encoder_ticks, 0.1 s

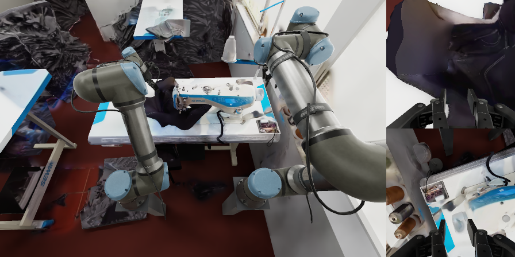R joints -83 -80 -99 -91 88 204, 432 -390 332, 0 0 -100, 30 95 0, 39. L joints -76 -127 -83 -69 71 65, 685 244 44, -7 -37 -92, -75 -59 30, 40. Camera -172 -19 928, 52 1 -85, -1 -100 -2
1098,1141,925,1018,3053,4371,39,1186,601,1099,1261,2859,2788,40

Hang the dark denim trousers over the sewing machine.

1098,1141,925,1018,3053,4371,40,1157,548,1196,1254,2948,2626,40
